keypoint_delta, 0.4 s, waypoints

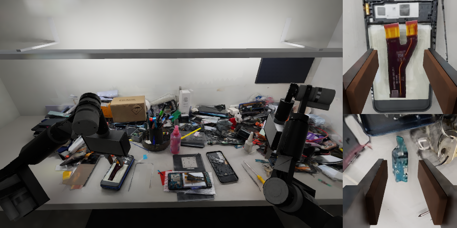R 415 506 527, 0 100 0, -28 0 -96, 24. L -219 489 464, 3 98 17, 98 0 -20, 37. Base. Camera 557, 0 50 86, 100 0 0

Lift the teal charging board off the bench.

R500500500499500496501500504 L501492500493499502507499499 B500500500
